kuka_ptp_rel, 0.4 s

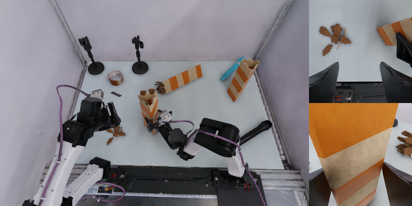R joints 66 116 37 87 31 -4, 272 81 126, 82 57 12, 57 -82 1, 75. L joints -16 44 58 -62 -6 -27, 186 253 224, 68 -10 -73, 13 -96 26, 64. Camera -184 21 963, 53 6 -85, 4 -100 -4

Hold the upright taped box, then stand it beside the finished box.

R: PTP_REL {A1 -1.34, A2 -6.58, A3 -1.78, A4 -14.05, A5 -5.22, A6 4.44}
R: GRIP(85.8)
L: PTP_REL {A1 -16.21, A2 15.82, A3 25.78, A4 -10.07, A5 -9.32, A6 -33.72}
L: GRIP(44.3)
